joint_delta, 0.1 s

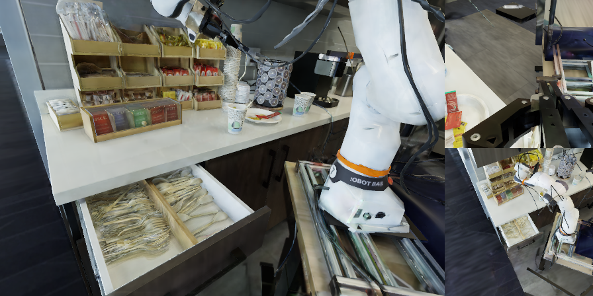R joints -2 28 -30 -83 -28 58 -45, 342 -330 331, -90 -10 -43, -9 100 -2, 6. Camera 301 515 361, 9 -89 -46, -98 -15 9

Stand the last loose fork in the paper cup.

R484543503540500500468494
